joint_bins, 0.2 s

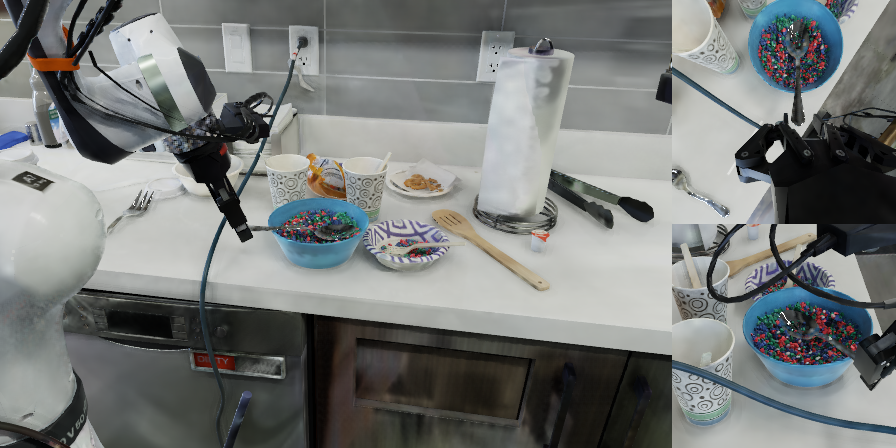R joints 0 -9 -2 -158 -44 158 -92, 426 -31 83, 21 -27 -94, -78 -63 0, 48. Camera -281 -405 513, 84 25 -47, 29 -96 0

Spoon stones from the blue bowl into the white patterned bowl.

128 128 128 128 129 127 127 140
